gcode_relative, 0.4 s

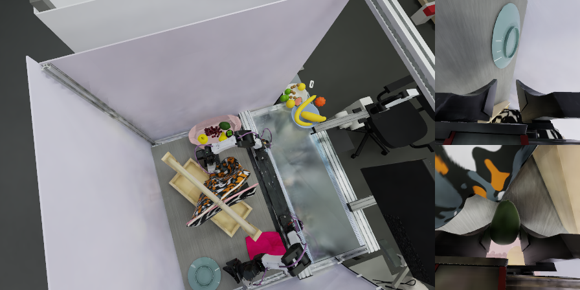R 363 -336 25, 1 20 -98, 99 -13 -2, 59. L 480 376 85, 86 15 -48, 48 9 88, 45. Camera 389 -95 1432, -7 -22 -97, -95 30 0

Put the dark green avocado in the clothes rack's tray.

T1 G91 G1 X-0.3 Y0.4 Z4.7 A0.0 B0.0 C0.0 S28.2
T2 G91 G1 X0.0 Y0.2 Z1.2 A0.0 B0.0 C0.0 S46.1
